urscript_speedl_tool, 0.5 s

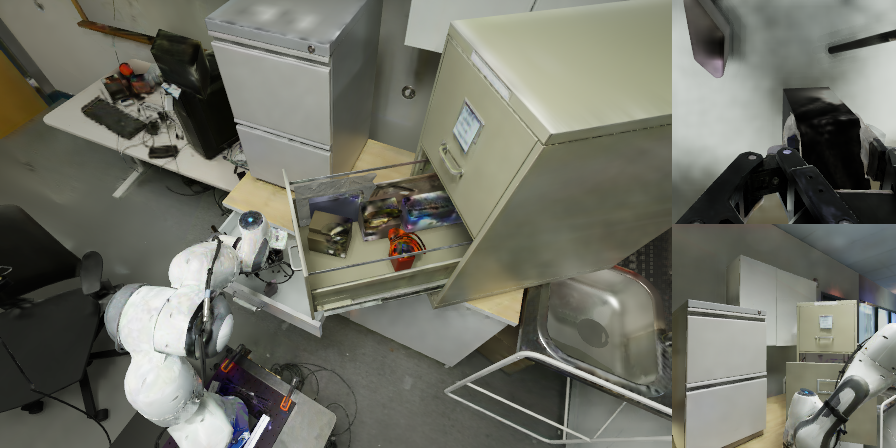R -261 1115 628, -3 97 23, -63 -20 75, 39. Camera 1116, 0 82 57, 100 0 0

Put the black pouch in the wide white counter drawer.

speedl(in_tool([0.010, -0.020, 0.073, -0.03, 0.04, -0.02]), a=5)
rq_move(247)
